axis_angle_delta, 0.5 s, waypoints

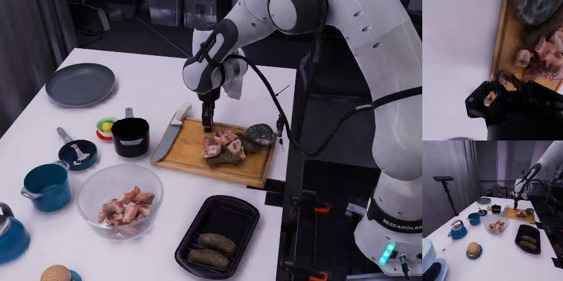R 493 -400 39, -1 0 -100, -9 100 0, 40. Camera 260 712 970, 15 -74 -66, -98 -20 0

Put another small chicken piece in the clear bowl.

position: 0.1 -0.2 1.3; rotation: -0.30 -0.33 0.90 0.3; gripper: 0.0
